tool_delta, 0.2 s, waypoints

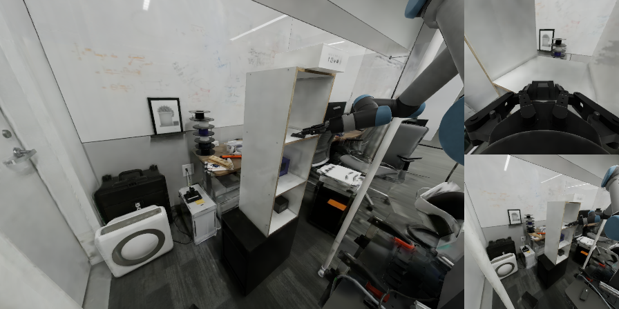R 380 186 737, -79 37 48, 52 0 86, 52. Camera 216, 1 40 92, 100 -2 0

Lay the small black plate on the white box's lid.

R500499504500500500499
